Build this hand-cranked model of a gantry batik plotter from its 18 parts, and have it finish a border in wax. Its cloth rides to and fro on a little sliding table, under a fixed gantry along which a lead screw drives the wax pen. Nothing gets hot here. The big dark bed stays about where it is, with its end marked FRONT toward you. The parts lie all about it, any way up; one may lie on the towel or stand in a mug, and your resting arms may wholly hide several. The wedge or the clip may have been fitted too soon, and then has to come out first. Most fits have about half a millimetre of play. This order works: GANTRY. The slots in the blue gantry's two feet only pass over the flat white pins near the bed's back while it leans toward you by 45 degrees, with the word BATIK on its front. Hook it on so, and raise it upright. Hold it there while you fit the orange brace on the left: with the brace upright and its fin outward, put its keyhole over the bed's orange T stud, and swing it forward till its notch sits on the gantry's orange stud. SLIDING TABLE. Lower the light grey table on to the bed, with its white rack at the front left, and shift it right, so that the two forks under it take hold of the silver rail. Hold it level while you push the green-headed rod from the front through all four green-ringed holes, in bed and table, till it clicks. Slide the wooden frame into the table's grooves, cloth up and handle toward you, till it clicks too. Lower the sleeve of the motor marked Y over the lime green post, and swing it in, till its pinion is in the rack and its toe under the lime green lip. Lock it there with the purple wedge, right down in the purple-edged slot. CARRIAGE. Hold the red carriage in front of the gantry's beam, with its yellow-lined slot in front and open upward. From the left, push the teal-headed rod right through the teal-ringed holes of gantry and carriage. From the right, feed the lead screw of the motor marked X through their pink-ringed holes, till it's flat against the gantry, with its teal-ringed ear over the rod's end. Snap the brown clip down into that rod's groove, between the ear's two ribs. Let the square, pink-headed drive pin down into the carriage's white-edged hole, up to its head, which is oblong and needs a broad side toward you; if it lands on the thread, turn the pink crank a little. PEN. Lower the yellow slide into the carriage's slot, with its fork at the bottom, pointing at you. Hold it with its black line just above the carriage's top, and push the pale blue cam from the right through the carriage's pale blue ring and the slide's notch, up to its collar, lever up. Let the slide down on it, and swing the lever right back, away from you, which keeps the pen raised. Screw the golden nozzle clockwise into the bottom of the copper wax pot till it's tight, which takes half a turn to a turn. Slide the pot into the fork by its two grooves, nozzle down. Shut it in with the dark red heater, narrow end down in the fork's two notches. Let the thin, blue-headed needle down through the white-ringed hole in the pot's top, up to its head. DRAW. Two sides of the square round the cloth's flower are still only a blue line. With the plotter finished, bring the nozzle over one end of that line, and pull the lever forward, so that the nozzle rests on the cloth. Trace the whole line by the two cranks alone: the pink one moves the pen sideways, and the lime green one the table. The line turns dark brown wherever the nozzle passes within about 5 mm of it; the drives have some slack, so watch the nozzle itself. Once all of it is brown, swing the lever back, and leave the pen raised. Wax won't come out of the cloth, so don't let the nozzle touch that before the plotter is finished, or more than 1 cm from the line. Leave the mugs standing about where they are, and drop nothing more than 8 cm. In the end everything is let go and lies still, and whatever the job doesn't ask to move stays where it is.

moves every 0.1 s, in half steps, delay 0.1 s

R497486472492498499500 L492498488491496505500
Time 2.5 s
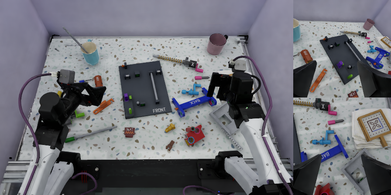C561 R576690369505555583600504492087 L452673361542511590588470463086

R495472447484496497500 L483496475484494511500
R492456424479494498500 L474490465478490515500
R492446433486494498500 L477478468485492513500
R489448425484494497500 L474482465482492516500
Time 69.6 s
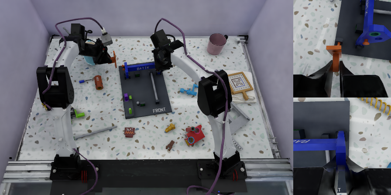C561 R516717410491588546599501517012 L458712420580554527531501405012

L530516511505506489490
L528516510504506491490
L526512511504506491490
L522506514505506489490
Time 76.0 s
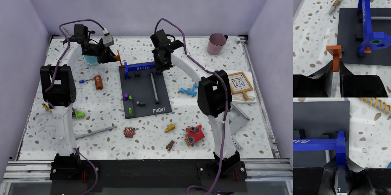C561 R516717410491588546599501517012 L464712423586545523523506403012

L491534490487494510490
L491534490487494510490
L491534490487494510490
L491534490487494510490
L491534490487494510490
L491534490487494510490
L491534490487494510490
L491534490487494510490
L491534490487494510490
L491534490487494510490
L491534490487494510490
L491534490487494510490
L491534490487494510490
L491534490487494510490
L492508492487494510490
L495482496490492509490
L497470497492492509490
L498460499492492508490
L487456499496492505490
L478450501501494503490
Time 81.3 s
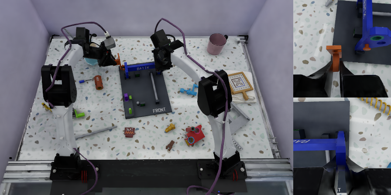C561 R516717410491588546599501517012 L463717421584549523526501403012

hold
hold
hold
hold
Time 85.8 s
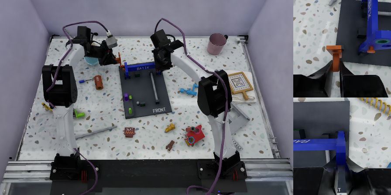C561 R516717410491588546599501517012 L464717423582551525528503404012

L489470500503502493490
L494468499503502493490
L498468499505504493490
L498468504505502493490
L499468508507502494490
L500468509507500494490
L500470509507500494490
L502474510507500494490
L504478511506500496490
L506478511506500496490
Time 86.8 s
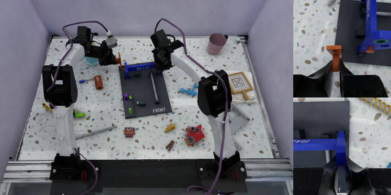C561 R516717410491588546599501517012 L464717422582551525528502404012

L508478512506502496490
L508484508504502495490
L507488505
L506494501502502496490
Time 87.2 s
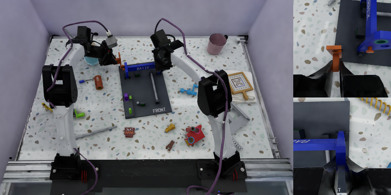C561 R516717410491588546599501517012 L464717422582552525528502404012

L507498499
L507498499500502496490
L505498498
L507498499
L507498499
L507498499
L505498498
L507498499
L505498498
L505498498
L505498498
L505498498
L505498498
L505498498
L505498498
L496498494
L490496489498502495490
L489486491500502496490
L491476492502502496490
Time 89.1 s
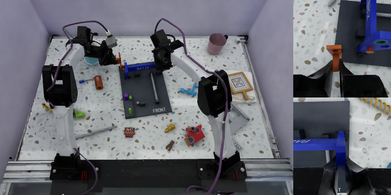C561 R516717410491588546599501517012 L464717422583550525528502404012

L491470492
L490466493503502497490
L492464492
L494462493
L501462498505502498490
L506462502508502497490
L506464502507500499490
L505466504507500499490
L507468503507500499490
L509470504507500499490
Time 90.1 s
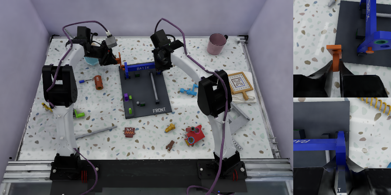C561 R516717410491588546599501517012 L464717422583550525528501404012

L510476502504502500490
L513480501
L512486498504502500490
L512492498502502501490
L511494496
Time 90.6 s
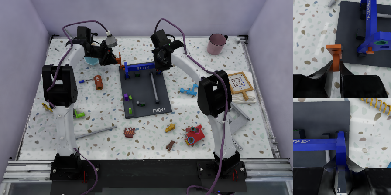C561 R516717410491588546599501517012 L464717423583550525528501404012

L511494496
L511494496
L511494496
L511494496
L511494496
L509496495
L508494497
L508496497
L509496495
L509496495
L508496497
L508496497
L506496496
L506496496
L506496496
L500494496503502499490
L491492496504502495490
L486492496505502493490
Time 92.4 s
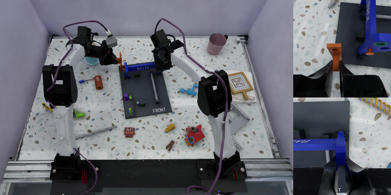C561 R516717410491588546599501517012 L465716423584548525527501404012

L480494496504500495490
L480492496
L480490496
L487486494
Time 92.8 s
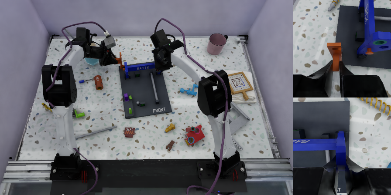C561 R516717410491588546599501517012 L465716423586545525527502404012

L492482494
L494482493
L496482494
L497484492
L496484494
L497488492
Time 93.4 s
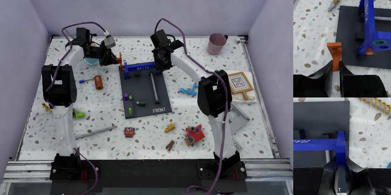C561 R516717410491588546599501517012 L465716423586545525527502404012

L497494492
L498492499
L497490507500498504490
L498492506498498506490
